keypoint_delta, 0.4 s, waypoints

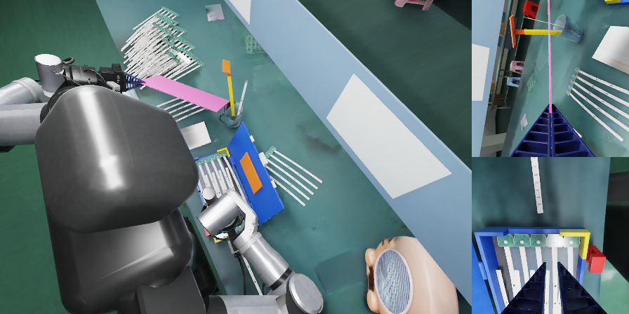R -37 902 135, 3 100 -5, -92 1 -38, 19. L -357 697 639, 84 45 31, -25 82 -51, 3. Camera 969, 0 91 42, 100 0 0

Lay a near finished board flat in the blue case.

R583508345482497546475496540 L500500500500497503498504498
